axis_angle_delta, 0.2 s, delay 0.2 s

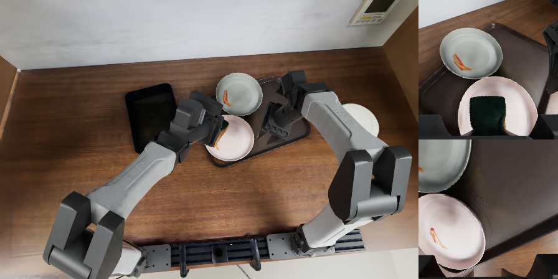R 327 -179 94, 11 25 -96, -40 -88 -27, 37. L 361 -13 113, 52 -59 -62, -66 -74 14, 37. Camera 69 21 787, 37 -3 -93, -9 -100 -1

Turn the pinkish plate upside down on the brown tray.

right position: -0.2 0.2 -0.5; rotation: 0.15 0.93 -0.33 1.2; gripper: 3.9
left position: 0.1 -0.2 -0.3; rotation: 0.07 0.06 -1.00 0.3; gripper: 3.3
